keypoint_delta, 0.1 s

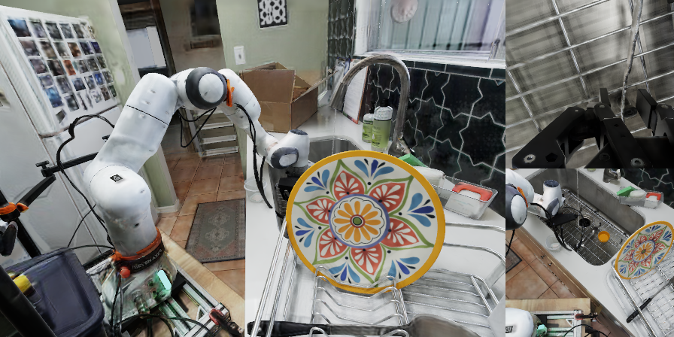R 108 652 904, -8 100 2, -95 -9 30, 33. Camera 697, -5 44 90, 99 12 0

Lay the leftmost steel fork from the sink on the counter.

R500499501469498510532504489
